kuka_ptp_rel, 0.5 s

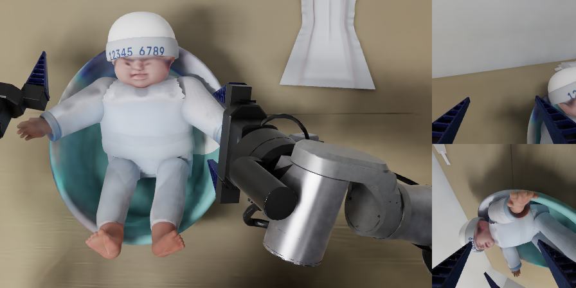R joints -50 -29 43 -126 -29 95 79, 390 14 231, 51 24 -82, -86 16 -49, 103. L joints -7 32 13 -102 60 36 116, 537 324 239, 92 -26 -28, -26 -96 2, 103. Camera 181 30 1032, 23 -2 -97, -7 -100 0

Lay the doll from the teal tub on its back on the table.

R: PTP_REL {A1 -4.14, A2 -2.34, A3 5.22, A4 1.32, A5 -1.31, A6 0.80, A7 17.06}
